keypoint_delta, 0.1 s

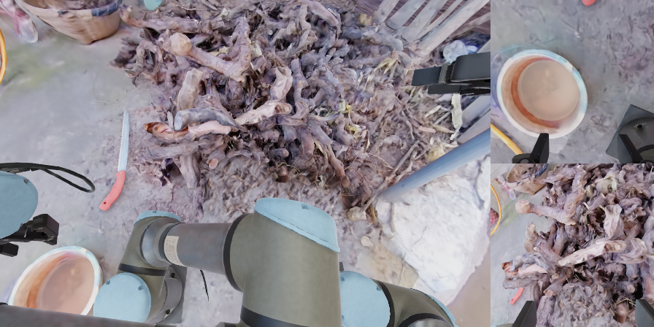R 281 222 256, -59 61 53, 81 49 33, 88. L -450 467 38, -14 98 -15, 92 18 34, 64. Camera 803, 1 89 45, 100 -1 0

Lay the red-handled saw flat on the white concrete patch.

R500500500500500500500500500 L480507462499498506521501480
